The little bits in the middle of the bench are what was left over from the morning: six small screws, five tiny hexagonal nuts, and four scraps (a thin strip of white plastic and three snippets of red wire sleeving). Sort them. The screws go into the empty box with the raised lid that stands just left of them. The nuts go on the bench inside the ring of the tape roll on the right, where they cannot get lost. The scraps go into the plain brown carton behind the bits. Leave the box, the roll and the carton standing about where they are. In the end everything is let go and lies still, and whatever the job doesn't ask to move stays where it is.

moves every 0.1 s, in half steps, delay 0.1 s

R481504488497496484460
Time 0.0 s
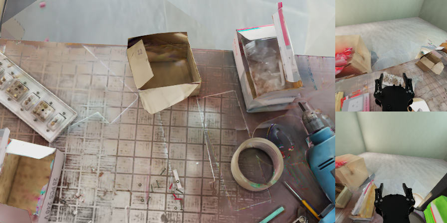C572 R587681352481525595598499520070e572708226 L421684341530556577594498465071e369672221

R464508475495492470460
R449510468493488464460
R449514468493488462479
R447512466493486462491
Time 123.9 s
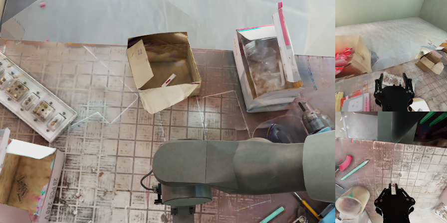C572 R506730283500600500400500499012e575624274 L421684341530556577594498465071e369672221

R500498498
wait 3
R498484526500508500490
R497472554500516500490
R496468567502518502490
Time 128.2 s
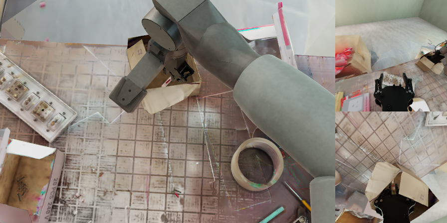C572 R503730345499600505426496567012e550636281 L421684341530556577594498465071e369672221

R500498502500500500514
R500496502500500500506
R502472500
R502446498
R502424498500492502500
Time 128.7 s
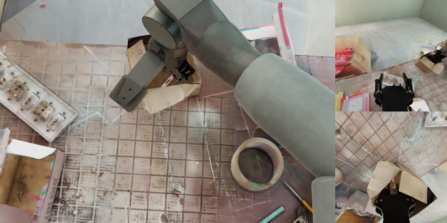C572 R504727345499600505426497567019e551635281 L421684341530556577594498465071e369672221

R501416492500486500500
R503436468502474500500
R503458446502464500500
R508482431500460498500
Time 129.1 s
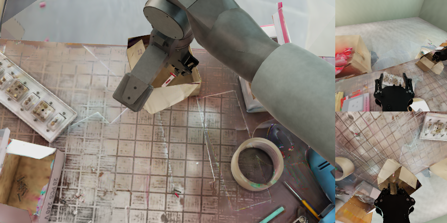C572 R504714340499600505417496556018e556625279 L421684341530556577594498465071e369672221

R506492429500462498500
R506502429500462498500
R508508433500462496500
R509512437498462496500
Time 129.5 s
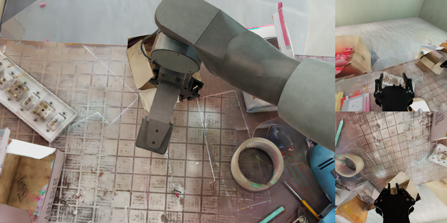C572 R505713326499600505405497531018e564619276 L421684341530556577594498465071e369672221

R507514441498460498500
R508516447500462498500
R508518447498462498500e511486491
R506520451498462498500e510492495
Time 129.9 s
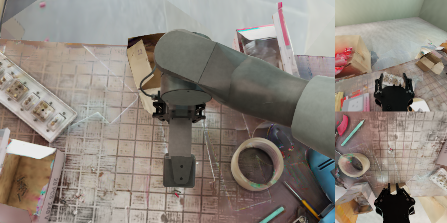C572 R506716315499600504400499503018e569616274 L421684341530556577594498465071e369672221

R508520457500462498500
R507520459498462498500
R505522459498462498500
R503522464498462498500
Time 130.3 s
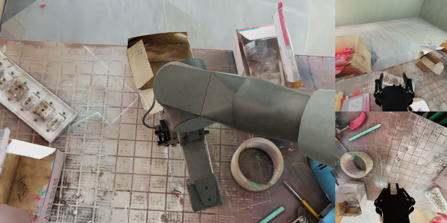C572 R507720307499600503403500475018e571616274 L421684341530556577594498465071e369672221

R501522464498462498500
R499520468498462500500
R501520468498462500500e516530505
R502518472498462498500e516532505
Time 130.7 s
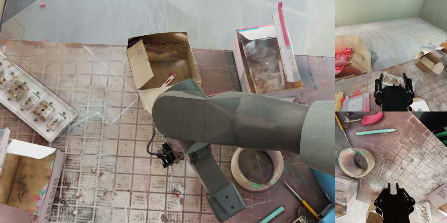C572 R508724301500600503414501449018e573619274 L421684341530556577594498465071e369672221

R497518470496462500500
R498516474496462500500
R500516474498464500500
R500516476498464500500
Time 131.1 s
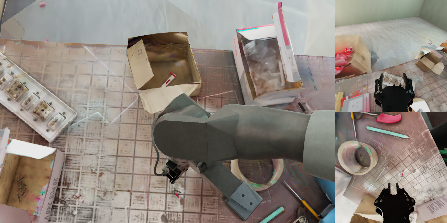C572 R508727297500600502432502427018e576625275 L421684341530556577594498465071e369672221

R500516474496462500500e502510502
R498514476496462500500e498506502
R504510480500462498500
R500512480498464498500
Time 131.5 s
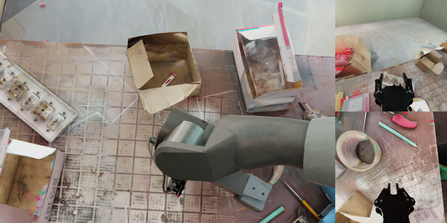C572 R509730293500600502455501411018e577629275 L421684341530556577594498465071e369672221

R498512480496464500500
R499508486498478500500e490482501
R503506488498478500500e482464502
R505506492500468498500
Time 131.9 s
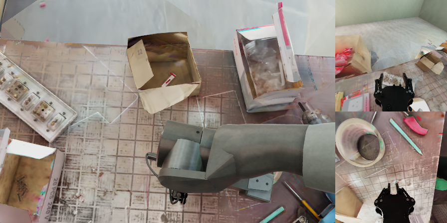C572 R508732290498600500478499402018e576629275 L421684341530556577594498465071e369672221

R507504493500478496500
R505504490500490498500e476462500
R503506490500492500500e474458498
R507506493502492498500
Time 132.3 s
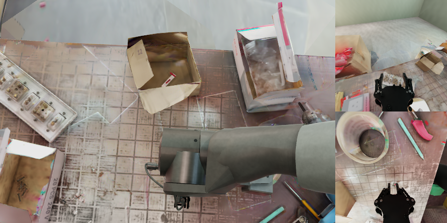C572 R508733288499600499489499401018e573624275 L421684341530556577594498465071e369672221

R506504497
Re490490499
Re490490499
hold
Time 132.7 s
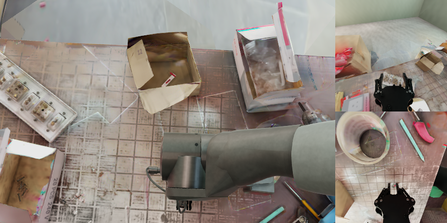C572 R509734287499600500491500400018e571621275 L421684341530556577594498465071e369672221

hold
hold
R502506498500500498492
R502512496500500498492
R500514496500500500494
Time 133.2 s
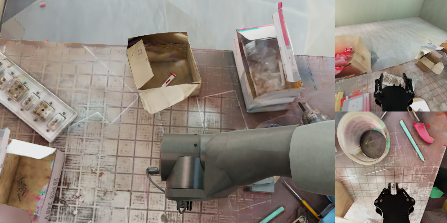C572 R509734287500600500491500400014e570620275 L421684341530556577594498465071e369672221

R500516498e484492501
R500516500e482490502
R504512504
R504510504
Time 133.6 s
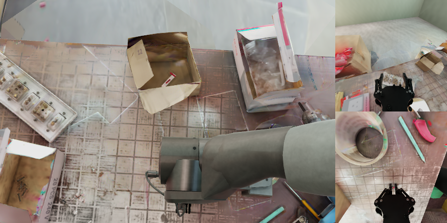C572 R508737286499600499491499400009e568620276 L421684341530556577594498465071e369672221

R504508504
R504508504
R504508504
R504508504
R504508504
R504508504
R504508504
R504508504502502498492
R504508504502502498492
R504506506
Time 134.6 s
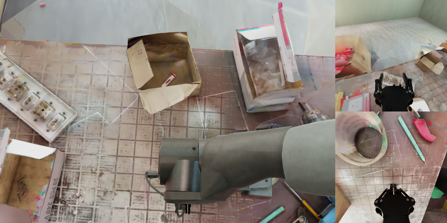C572 R508737286499600500491500400001e568620276 L421684341530556577594498465071e369672221

R504504504
R504504504
R504504504
R504472504
R504442504
R498452504
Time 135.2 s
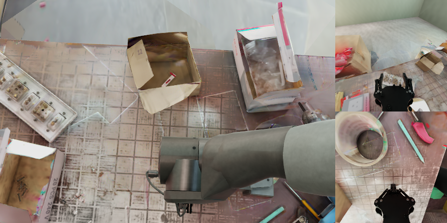C572 R509734286501600499491499400000e568619275 L421684341530556577594498465071e369672221

R499482506
R500498500
Re496492498
hold
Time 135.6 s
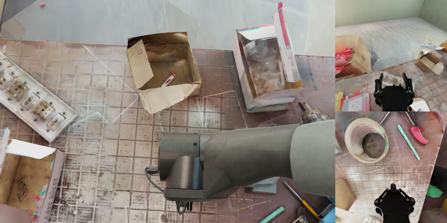C572 R509730287500600500491500400000e569615274 L421684341530556577594498465071e369672221

hold
hold
hold
R500506500500494500514
R498512502500490500511
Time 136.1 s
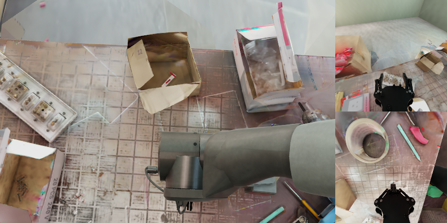C572 R509730287500600500491500400001e569615274 L421684341530556577594498465071e369672221

R500512502500492500508
R498514502500490500500
R498516502500488500500
R500512502498492500500
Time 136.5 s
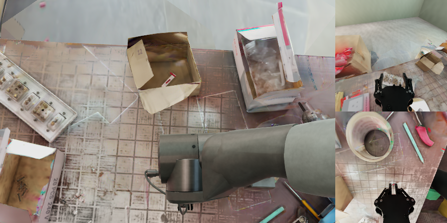C572 R509732287500600500499500400011e567615274 L421684341530556577594498465071e369672221

R502506500
hold
hold
hold
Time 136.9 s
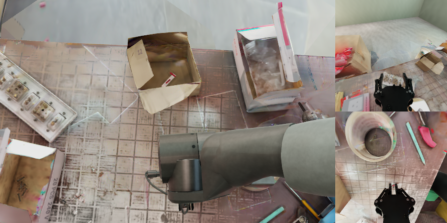C572 R509734287500600499501499400011e567616275 L421684341530556577594498465071e369672221

R500504498500510500500
R500508496500518500500
R499510494500520500500
R499510494500520500500
R500508496500512502500
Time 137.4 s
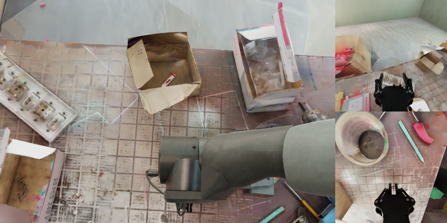C572 R509735286501600500489500401011e568618275 L421684341530556577594498465071e369672221

R498504498
R498506500e492496501
R498512500e488498503
R502510502
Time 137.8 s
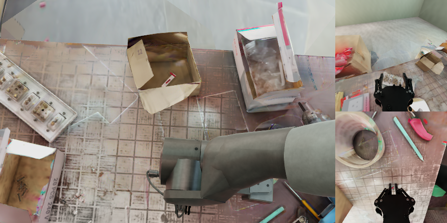C572 R509737286499600500486500401011e568619276 L421684341530556577594498465071e369672221

R502506502
R502504502
R502504500
R502506500
R502506500
R502504502
R502504500
R502504500
R502504500500500500491
